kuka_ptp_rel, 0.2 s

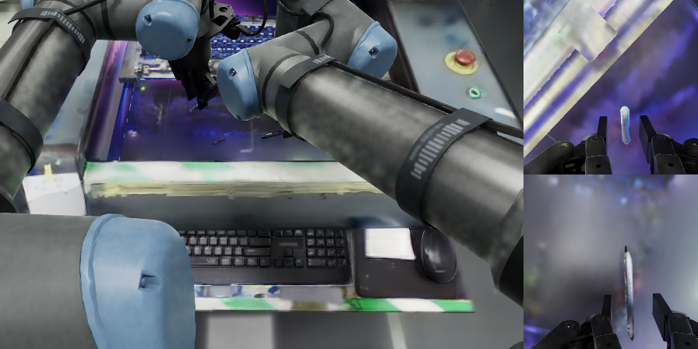R joints -74 -105 -97 -68 90 102, 587 -245 119, 0 0 -100, -100 -5 0, 38. L joints -108 -134 -53 -83 90 42, 704 -92 114, 0 1 -100, -87 -49 0, 30. Camera 141 -31 700, 50 -20 -84, -29 -95 5

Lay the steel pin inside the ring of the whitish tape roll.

R: PTP_REL {A1 -0.08, A2 -0.01, A3 -0.09, A4 0.15, A5 0.16, A6 0.01}
R: GRIP(38.5)
L: PTP_REL {A1 0.00, A2 -0.01, A3 -0.02, A4 0.05, A5 0.01, A6 -0.03}
L: GRIP(30.0)
